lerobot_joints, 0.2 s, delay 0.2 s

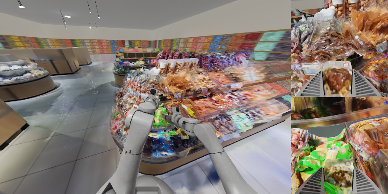R joints -57 -17 -3 -123 37 -57 -16, 612 -174 980, 80 18 -57, 12 -98 -15, 65. L joints 48 -13 38 -137 24 79 5, 592 -42 1187, 90 -19 -38, -25 -96 -11, 64. Base. Camera 53 25 1551, 84 -1 -55, 0 -100 1
{"right_j1.pos": -56.8, "right_j2.pos": -16.9, "right_j3.pos": -2.6, "right_j4.pos": -123.3, "right_j5.pos": 37.5, "right_j6.pos": -57.5, "right_j7.pos": -16.2, "right_grip.pos": 54, "left_j1.pos": 48.1, "left_j2.pos": -13.3, "left_j3.pos": 38.3, "left_j4.pos": -137.0, "left_j5.pos": 24.2, "left_j6.pos": 78.9, "left_j7.pos": 5.2, "left_grip.pos": 54, "forward.pos": 0.0, "left.pos": 0.0, "turn_left.pos": 0.0}

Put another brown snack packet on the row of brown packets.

{"right_j1.pos": -56.8, "right_j2.pos": -16.9, "right_j3.pos": -2.6, "right_j4.pos": -123.3, "right_j5.pos": 37.5, "right_j6.pos": -57.5, "right_j7.pos": -16.2, "right_grip.pos": 53, "left_j1.pos": 35.0, "left_j2.pos": -21.1, "left_j3.pos": 30.7, "left_j4.pos": -124.9, "left_j5.pos": 28.4, "left_j6.pos": 78.3, "left_j7.pos": -1.8, "left_grip.pos": 52, "forward.pos": -0.2, "left.pos": 0.1, "turn_left.pos": 0.0}
